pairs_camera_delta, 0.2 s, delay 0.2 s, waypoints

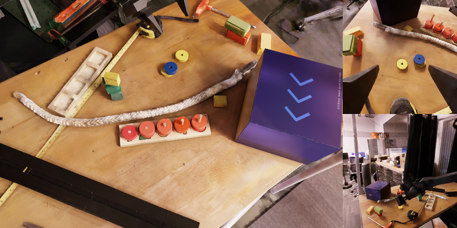R 2 -234 640, 47 78 42, -72 61 -32, 86. Camera 578, 1 -44 -90

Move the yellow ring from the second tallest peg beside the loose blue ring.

position x=+0 y=+2 z=+1 rotation rx=+0.2 ry=-0.4 rz=-0.1
